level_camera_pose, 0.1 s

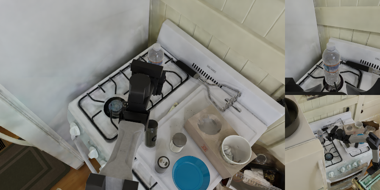R 34 652 422, 27 25 93, 96 1 -28, 57. Camera 815, 0 88 47, 100 -1 0
R509663356527525593596501472057

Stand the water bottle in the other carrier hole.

R508664358525524594597500474057
